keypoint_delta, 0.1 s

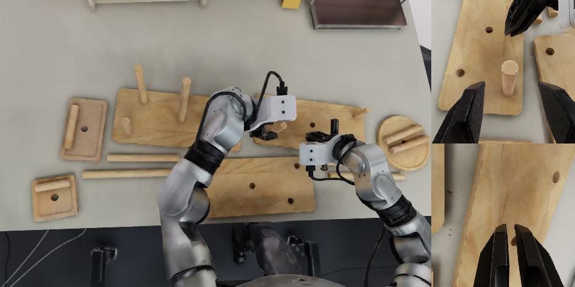R 343 658 210, -24 82 51, -19 -56 81, 6. L 230 597 212, 74 67 3, 1 4 -100, 45. Camera 704, 15 95 26, 99 -16 0

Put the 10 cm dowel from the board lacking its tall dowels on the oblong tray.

R501505500497498504499503497 L505505501499500505499501495
